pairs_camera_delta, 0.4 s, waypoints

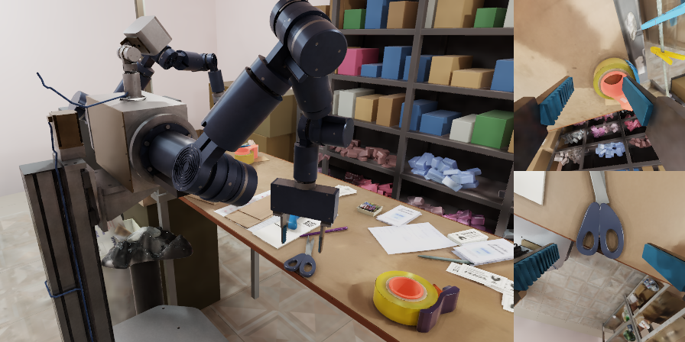R 115 184 936, 0 93 36, 91 15 -40, 92. L -133 -179 1627, 17 90 40, -27 -34 90, 54. Camera 579, 0 -94 -35

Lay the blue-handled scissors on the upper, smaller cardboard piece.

R: position x=-2 y=+52 z=+15 rotation rx=-0.3 ry=-0.3 rz=+0.2 | L: position x=+0 y=-3 z=+0 rotation rx=-0.3 ry=-0.2 rz=+0.5 grip=-1
